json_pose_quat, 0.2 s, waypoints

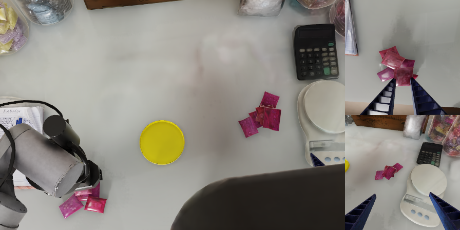R 240 -318 155, 78 21 -58, 26 -97 0, 103. L 242 238 72, 0 0 -100, 6 -100 0, 30. Camera 132 44 919, 28 -4 -96, -13 -99 0
{"right": {"position": [0.240, -0.318, 0.155], "rotation": [0.059, -0.882, -0.118, -0.452], "gripper": 0.103}, "left": {"position": [0.242, 0.238, 0.072], "rotation": [0.001, 1.000, 0.028, -0.002], "gripper": 0.030}}

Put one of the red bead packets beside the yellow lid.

{"left": {"position": [0.241, 0.220, 0.082], "rotation": [0.000, 1.000, 0.022, 0.000], "gripper": 0.000}}
